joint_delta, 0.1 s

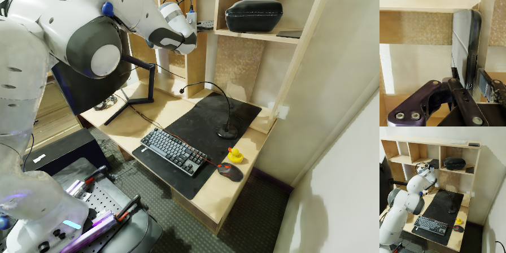R joints -29 39 44 -74 -156 159 40, 902 48 496, 100 -4 1, 1 2 -100, 31. Camera 91 -482 625, 61 46 -64, 58 -81 -2

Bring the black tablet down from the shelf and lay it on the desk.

R526520481534532508456501
